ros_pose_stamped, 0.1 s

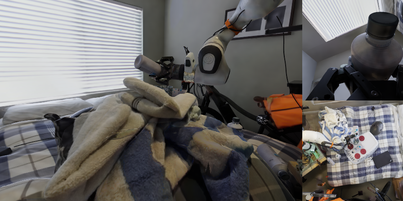R 690 -347 434, 99 -11 6, 10 40 -91, 65. Camera 439 432 479, 30 -92 -24, -95 -31 1
pose: {position: {x: 0.6899, y: -0.3469, z: 0.4345}, orientation: {x: -0.342, y: 0.595, z: -0.429, w: 0.588}}
gripper: {position: 0.0654}

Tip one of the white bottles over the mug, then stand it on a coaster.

pose: {position: {x: 0.6925, y: -0.3487, z: 0.4326}, orientation: {x: -0.341, y: 0.595, z: -0.428, w: 0.588}}
gripper: {position: 0.0253}
